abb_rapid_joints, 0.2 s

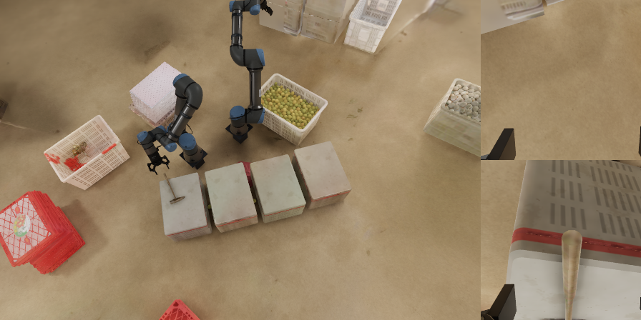R joints -183 -63 -152 -44 125 -252, 74 -476 294, 60 -5 -80, 8 100 0, 87. L joints 41 -126 -34 -87 70 41, -530 865 610, -9 49 -87, 99 15 -1, 87. Camera 1175 -363 2165, -41 19 -89, 54 84 -7
T_ROB_R: MoveAbsJ [-182.6,-62.5,-151.9,-43.8,125.5,-251.8], vmax, fine, tool0;
T_ROB_R: g_MoveTo 87.0;
T_ROB_L: MoveAbsJ [41.2,-126.3,-34.1,-87.0,69.9,41.1], vmax, fine, tool0;
T_ROB_L: g_MoveTo 87.4;

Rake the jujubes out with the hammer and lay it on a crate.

T_ROB_R: MoveAbsJ [-184.2,-68.3,-154.5,-35.4,129.0,-252.8], vmax, fine, tool0;
T_ROB_R: g_MoveTo 46.2;
